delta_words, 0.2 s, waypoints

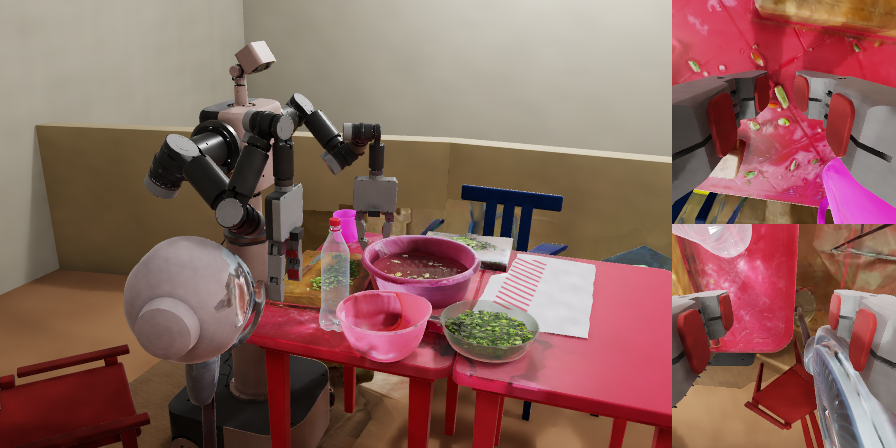R -129 701 1446, -1 100 0, -34 0 -94, 106. L 129 825 1989, -1 100 0, -99 -1 13, 33. Camera 844, 0 34 94, 100 0 0

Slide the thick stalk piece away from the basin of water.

R tipaway 0 open 1 L right 1 down 2 near 1 tipaway 0 close 1
